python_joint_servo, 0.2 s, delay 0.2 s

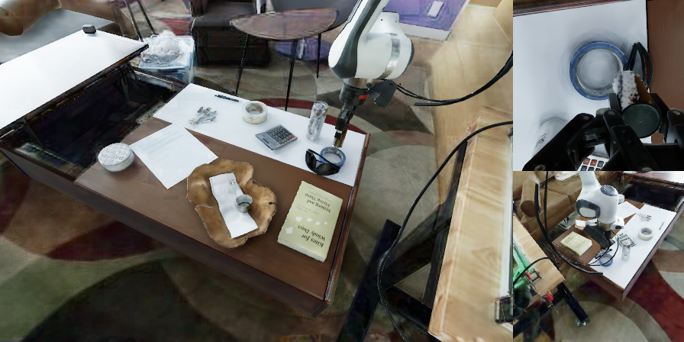R joints -17 53 -2 -118 34 164 -56, 453 -177 145, -6 13 -99, -7 99 14, 34. Camera 323 501 688, 36 -53 -77, -81 -59 3
arm.servo_j([-0.289, 0.930, -0.043, -2.067, 0.587, 2.865, -0.980])
arm.gripper.move(0.034)

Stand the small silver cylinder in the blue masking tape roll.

arm.servo_j([-0.330, 1.009, -0.019, -2.010, 0.594, 2.926, -1.015])
arm.gripper.move(0.000)
